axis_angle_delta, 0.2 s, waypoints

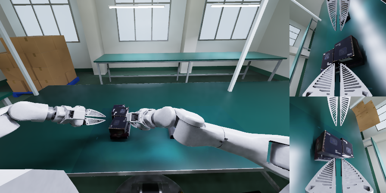R 278 101 149, 64 51 -58, 70 -6 72, 16. L 294 273 150, 55 -61 -58, -70 6 -72, 13. Base. Camera -239 24 599, 87 0 -50, -1 -100 -1

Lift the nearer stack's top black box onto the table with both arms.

right position: 0.1 -0.1 -0.1; rotation: -0.34 -0.33 -0.88 0.1; gripper: 1.8
left position: 0.0 0.0 0.0; gripper: 1.4
base: 0.0 0.0 0.0
